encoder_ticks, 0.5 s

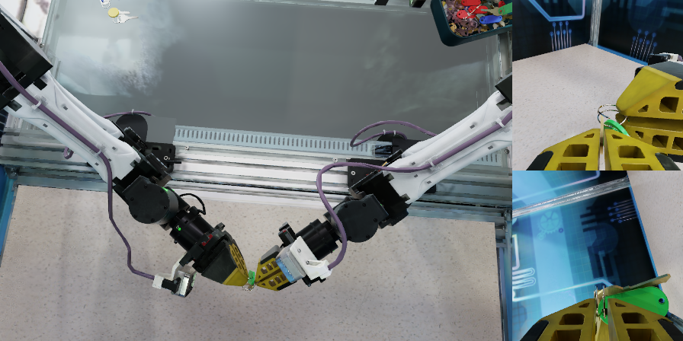R joints 50 71 17 53 -3 103, 230 -15 195, 60 80 -2, -20 12 -97, 5. L joints -51 68 20 41 0 -6, 232 18 186, 63 -77 -13, -76 -64 10, 2. Camera 168 4 752, -20 -2 -98, -8 100 0
2616,2859,2243,2650,2017,3219,5,1466,2819,2272,2518,2046,1980,2

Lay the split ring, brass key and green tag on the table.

2629,2857,2226,2637,2048,3203,0,1452,2833,2255,2523,2053,1984,0
